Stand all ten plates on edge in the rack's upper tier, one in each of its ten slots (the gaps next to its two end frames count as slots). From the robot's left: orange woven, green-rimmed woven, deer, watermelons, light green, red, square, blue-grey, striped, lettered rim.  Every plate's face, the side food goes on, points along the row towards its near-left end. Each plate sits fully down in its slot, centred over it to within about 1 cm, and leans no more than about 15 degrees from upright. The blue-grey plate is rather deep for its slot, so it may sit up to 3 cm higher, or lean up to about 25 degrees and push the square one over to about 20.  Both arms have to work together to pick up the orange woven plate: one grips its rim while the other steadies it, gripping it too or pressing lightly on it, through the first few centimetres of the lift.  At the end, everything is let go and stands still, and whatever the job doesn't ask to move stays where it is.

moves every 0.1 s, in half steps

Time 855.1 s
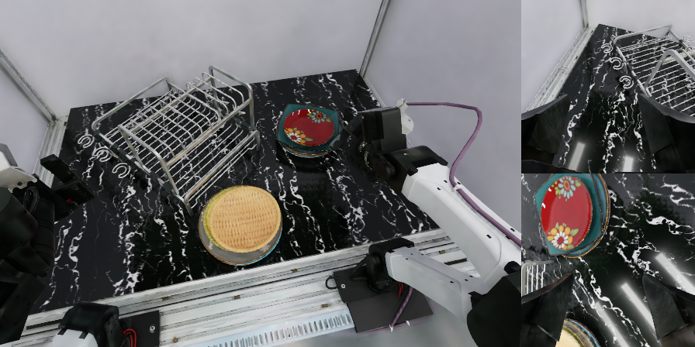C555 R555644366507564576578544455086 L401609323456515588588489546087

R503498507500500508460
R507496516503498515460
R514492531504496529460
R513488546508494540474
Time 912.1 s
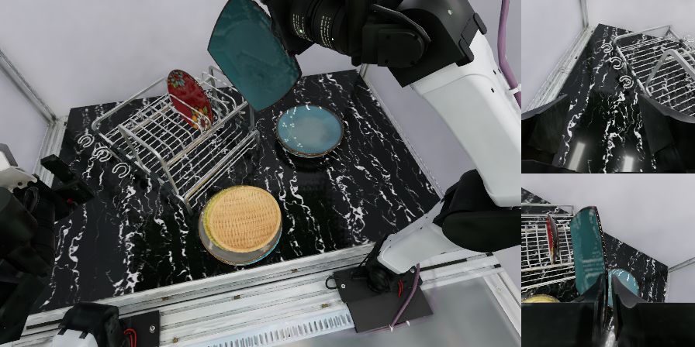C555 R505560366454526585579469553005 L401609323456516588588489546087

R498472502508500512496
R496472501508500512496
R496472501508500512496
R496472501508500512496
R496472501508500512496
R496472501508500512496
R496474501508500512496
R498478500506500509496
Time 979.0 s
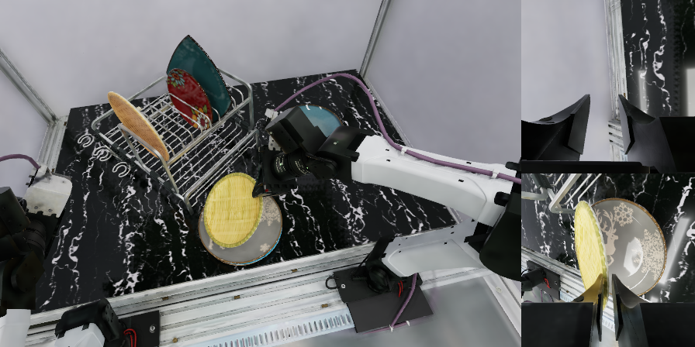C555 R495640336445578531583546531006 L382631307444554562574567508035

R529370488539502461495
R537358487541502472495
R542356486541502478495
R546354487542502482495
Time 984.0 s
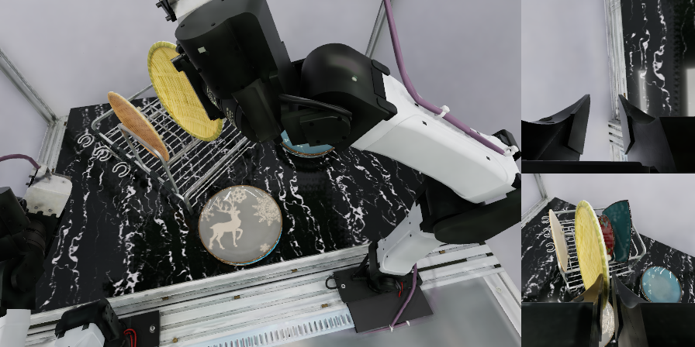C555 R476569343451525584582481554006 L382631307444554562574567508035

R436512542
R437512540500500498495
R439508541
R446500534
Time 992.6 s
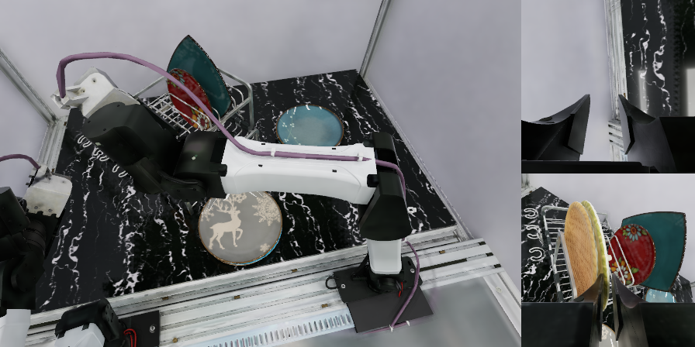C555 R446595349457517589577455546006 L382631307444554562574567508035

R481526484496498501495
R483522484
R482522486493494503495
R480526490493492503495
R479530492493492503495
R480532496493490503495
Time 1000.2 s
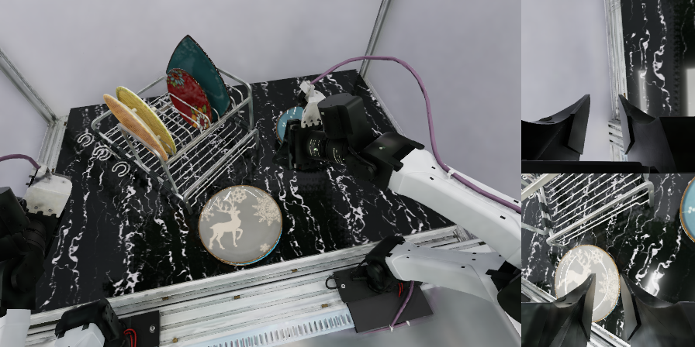C555 R511632354437554556577539550028 L382631307444554562574567508035

R532572474446476534500
R523572466446472536500
R508584461450472533500
R495588456457472530500
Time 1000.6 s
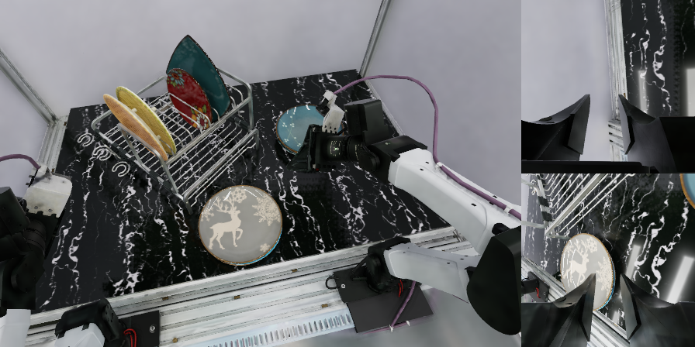C555 R519643355429556542570560538028 L382631307444554562574567508035

R487580454466472526500
R481550461480476520500
R478534469491482514500
R473528470498484512500
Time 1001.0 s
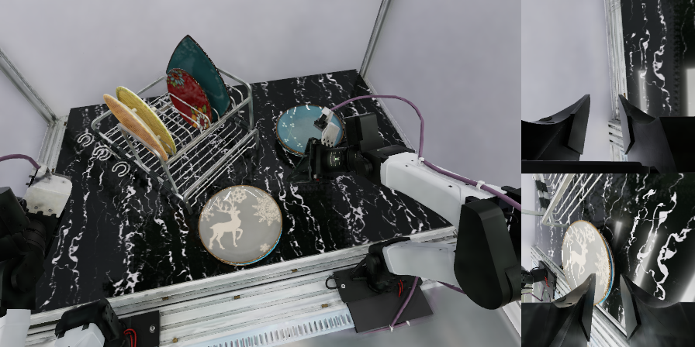C555 R518652352422554533563569536028 L382631307444554562574567508035

R472534468496486507500
R474534466493488507500
R474530468491490504500
R479524471491492504500
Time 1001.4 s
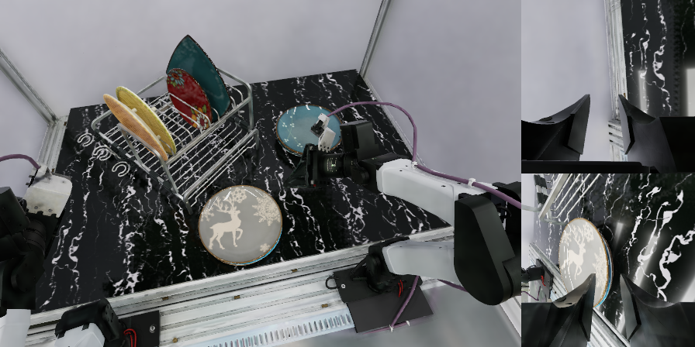C555 R516655351421552532561569539028 L382631307444554562574567508035

R481526472491492504500
R483530472489494502500
R484534470489494502500
R482532470490494500500
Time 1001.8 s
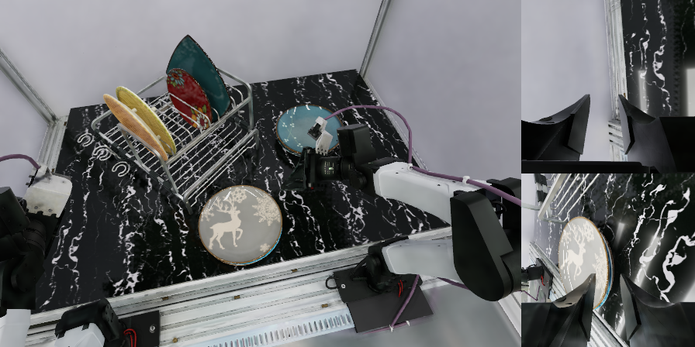C555 R515657350420551531560570539028 L382631307444554562574567508035

R485526474490496500500
R488520477490496500500
R492518478490496500500
R495518476488496500500
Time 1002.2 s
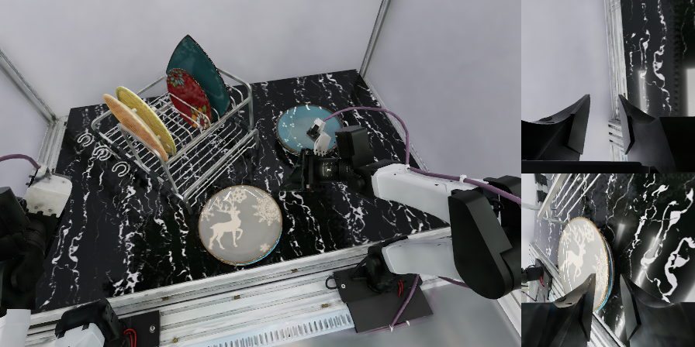C555 R514657350420550532559570540028 L382631307444554562574567508035

R495520476488496500500
R495520474488496500500
R495520474488496500500
R495522474488494498500
R495520474488494498500
R495520474488494498500
R495520474488494500500
R495520474488496500500
R495520474488494500500
R495520474488494498500
R495520474488494498500
R495518474488494498500
R495518474488496500500
R495518474488494500500
R495518474488494498500
R495520474488494498500
R495518474488494498500
R495518474488494498500
R495518474488494500500
R495518474488496500500
R495518474488496500500
R495518474488494498500
R495520474488494498500
R495520474488494498500
R495518474488494498500
R495518474488494498500
R495518474488494498500
R495518474488494498500
R495518474488494498500
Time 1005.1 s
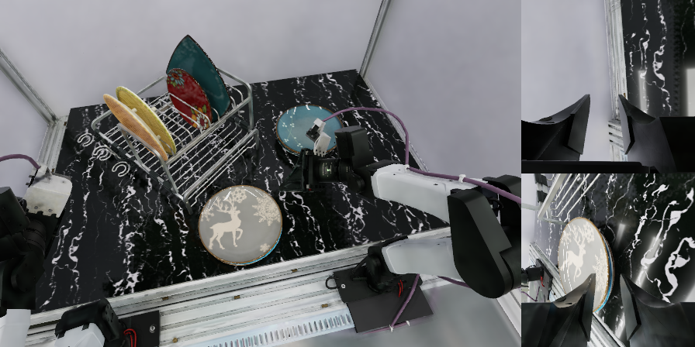C555 R514658350420550531559570540028 L382631307444554562574567508035

R495518476488496498500
R498516479490496500500
R499512484492498500500
R500508488494500501500
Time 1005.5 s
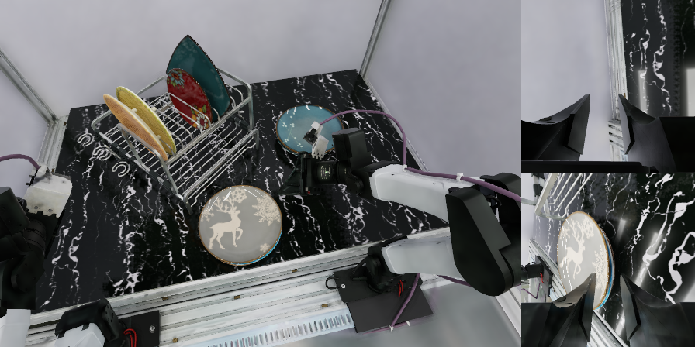C555 R513659348420552529559571539028 L382631307444554562574567508035

R500506490
R500504492
R500504492
R499504494
R499504494
R499504494
R492514490
R484524487
R478532485
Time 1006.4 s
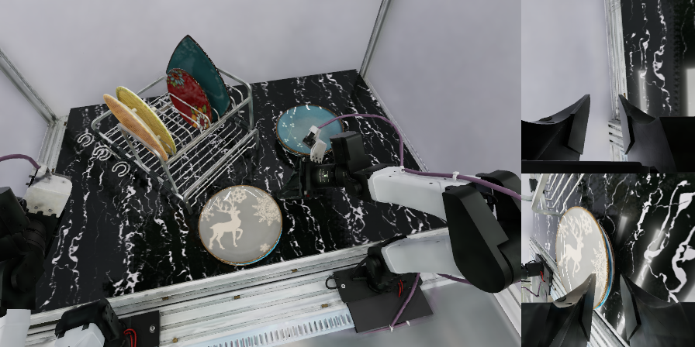C555 R512662345419553526559572537028 L382631307444554562574567508035

R475530493504500503500
R473524503507502504500
R472520507509504506500
R477520512509504506500
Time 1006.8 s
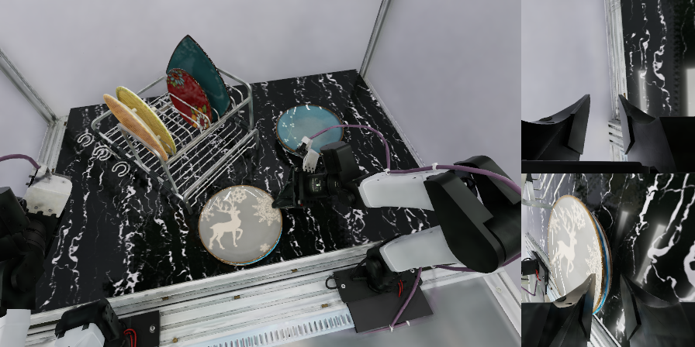C555 R509668343419554524559572536028 L382631307444554562574567508035

R483522515509506506500
R497516524509506504500
R511512527511504504500
R526508532510504500500
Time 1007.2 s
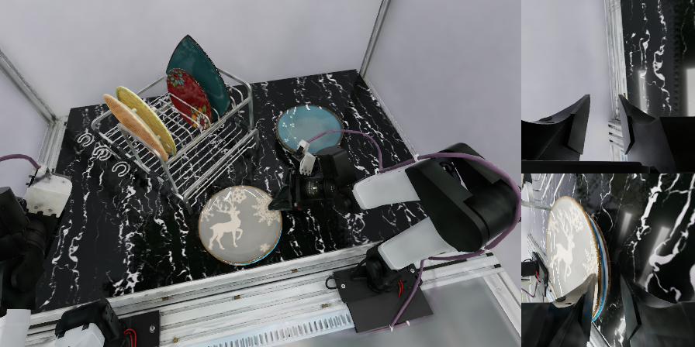C555 R507671343417551524556574537028 L382631307444554562574567508035

R536508534508504500500
R546506536509504496500
R546508536507504493500
R537508530508504491500
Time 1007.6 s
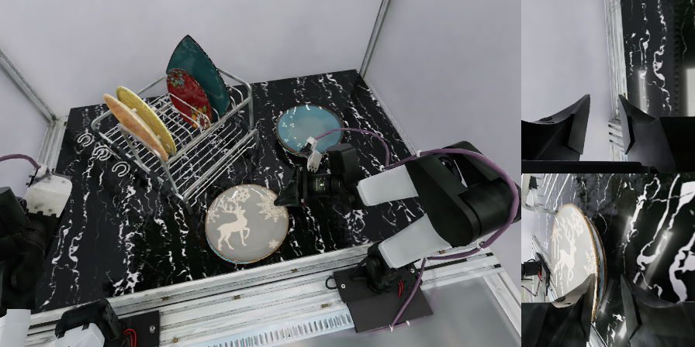C555 R511670346416548525554575537029 L382631307444554562574567508035

R531498527506504491500
R528488524506502491500
R526476522506504491500
R524464523508504491500
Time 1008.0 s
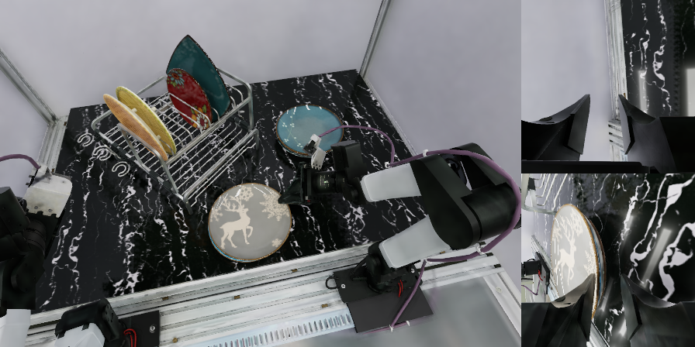C555 R514669347417550525556575536029 L382631307444554562574567508035

R518468520509504494500
R511476518507502495500
R507486514505500495500
R505488515507500497500
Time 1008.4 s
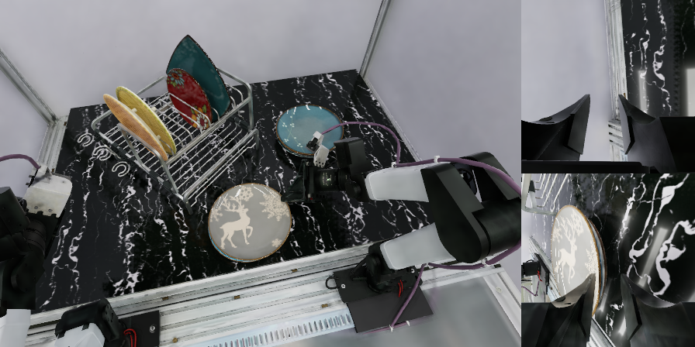C555 R515668347418552526558574535029 L382631307444554562574567508035

R504484519509500498500
R502482519510500500500
R502482519510500500500
R502482521510500500500
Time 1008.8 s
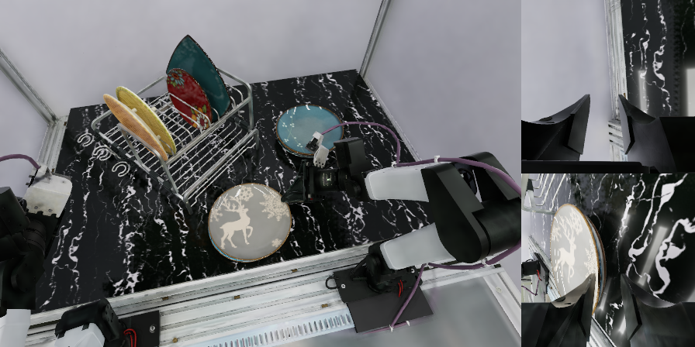C555 R516668347418552525558574535029 L382631307444554562574567508035

R502482521510502500500
R502482521510500500500
R502482521510502500500
R502482521510500500500
R502482521510500500500
R502482521510500500500
R502482521510500500500
R502482521510502500500
R502482519510502500500
R502488511506500501500
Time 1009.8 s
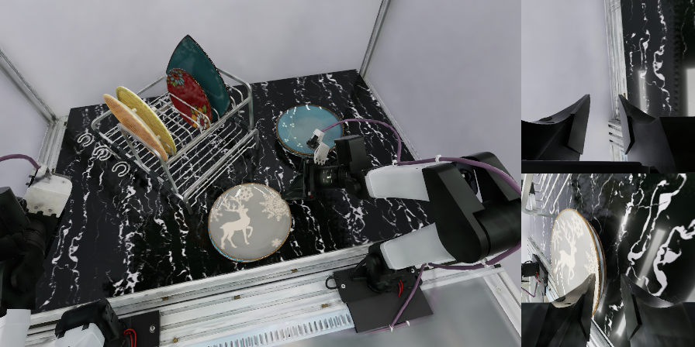C555 R516667349419552527558573537029 L382631307444554562574567508035

R501490506
R501492506
R499492506
R499492506
R499492506
R499492506
R499492504
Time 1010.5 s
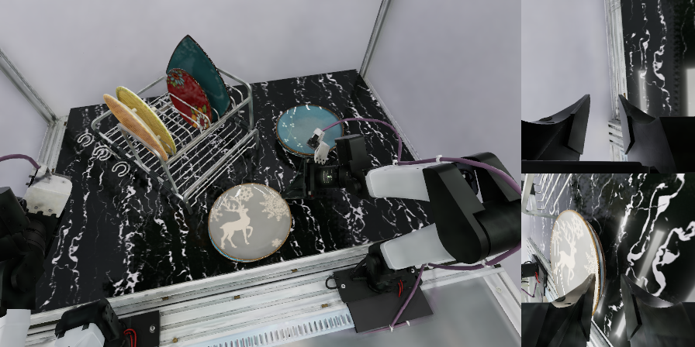C555 R516666349419551527558572537029 L382631307444554562574567508035

R499494504
R500496502
R500496500
R500496500
R497496495502502500500
R492494490502504502500
R490494488
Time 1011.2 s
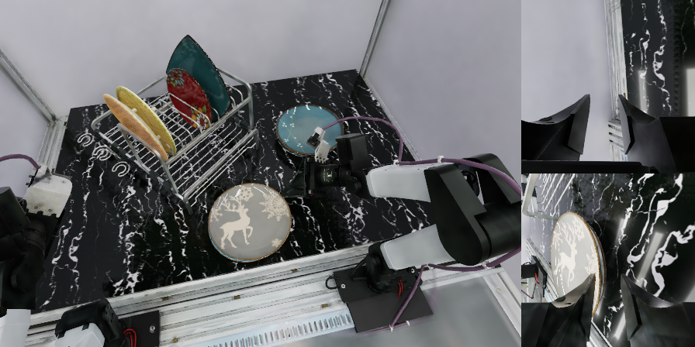C555 R516665350419551529558572538029 L382631307444554562574567508035

R491498486500506502500
R488504477497506504500
R491510476495506503500
R491508476495508503500
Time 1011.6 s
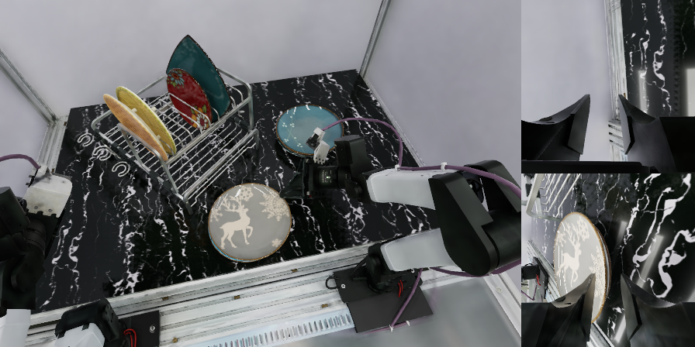C555 R515665349419550530558572538029 L382631307444554562574567508035

R490504480497508504500
R489504482497508504500
R491504482497508504500
R493506484497508504500
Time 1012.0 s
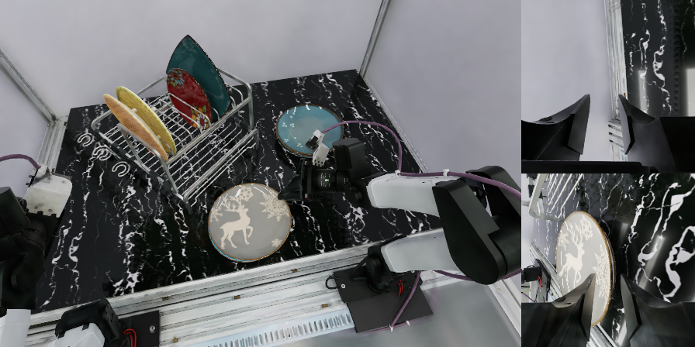C555 R513664347419549532558572537029 L382631307444554562574567508035

R495506487498506502500
R496506489
R498506491
R498506491
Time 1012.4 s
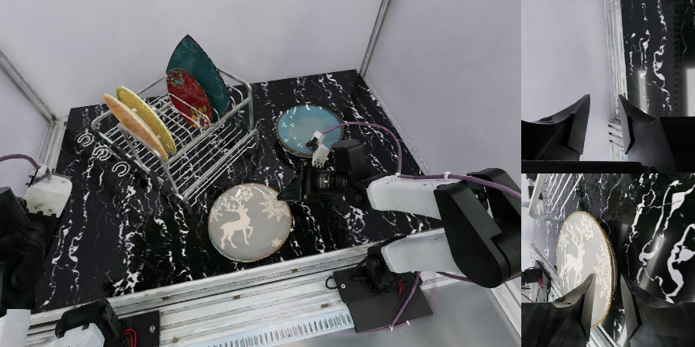C555 R513664347419549533559572536029 L382631307444554562574567508035

R498506489
R498506489
R498506489
R498506489
R498506489
R498504491
